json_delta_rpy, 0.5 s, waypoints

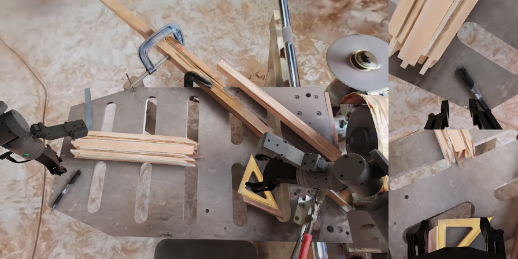R 349 -129 145, 25 62 -74, 92 -38 0, 72. L 379 424 87, 1 0 -100, -82 -57 0, 29. Camera 140 -3 863, 42 4 -91, 2 -100 -4

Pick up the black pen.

{"right": {"position": {"x": 0.0, "y": 0.1, "z": 0.0}}, "left": {"position": {"x": -19.7, "y": -4.3, "z": 2.2}, "rotation": {"roll": 0.3, "pitch": 0.5, "yaw": 6.8}}}
